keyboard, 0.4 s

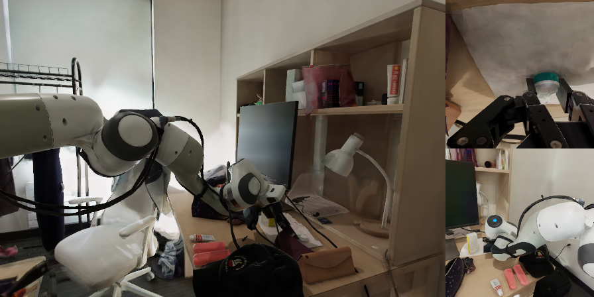R 264 414 780, 62 79 1, -2 1 100, 30. Camera 432, 0 12 99, 100 -1 0

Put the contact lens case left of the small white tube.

> w1 x30
